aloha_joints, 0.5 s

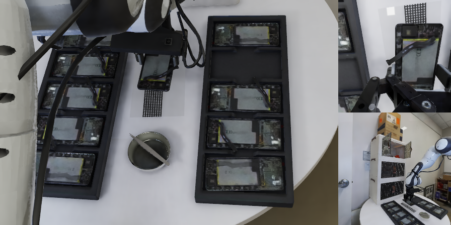R joints -6 52 3 -98 0 151 0, 649 -37 57, 0 2 -100, 8 100 2, 71. Camera 0 -207 864, 53 14 -83, 8 -99 -12
[-0.112, 0.912, 0.050, -1.718, 0.000, 2.630, 0.005, 0.80]

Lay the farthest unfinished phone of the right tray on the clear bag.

[-0.090, 0.963, 0.041, -1.711, -0.040, 2.669, -0.044, 0.55]
